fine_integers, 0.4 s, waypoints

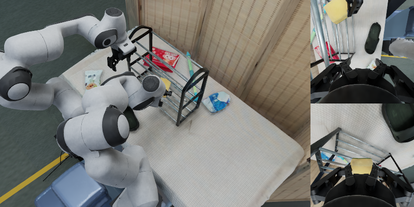R 409 38 202, 44 24 -87, -46 89 1, 56. L 330 252 303, -2 1 -100, -100 2 2, 85. Camera -145 -490 1299, 37 38 -85, 72 -70 0
40918,3794,20189,-6240,25537,1835,5599,33020,25229,30346,21984,-22322,-272,8495

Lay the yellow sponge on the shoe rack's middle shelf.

41483,3682,20489,-6342,25369,1771,4654,33016,25227,30343,21982,-22323,-273,8494
